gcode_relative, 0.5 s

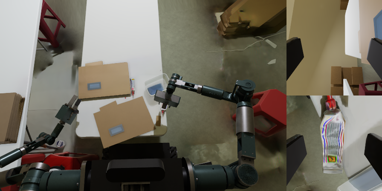R 429 -181 61, 0 1 -100, 35 94 0, 64. L 451 378 147, 89 -46 1, 1 0 -100, 70. Camera 61 -16 1291, 33 -2 -94, -3 -100 1

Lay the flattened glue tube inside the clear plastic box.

T1 G91 G1 X-1.5 Y-2.7 Z-28.0 A0.0 B0.0 C0.0 S63.9
T2 G91 G1 X0.0 Y0.0 Z0.0 A0.0 B0.0 C0.0 S70.1
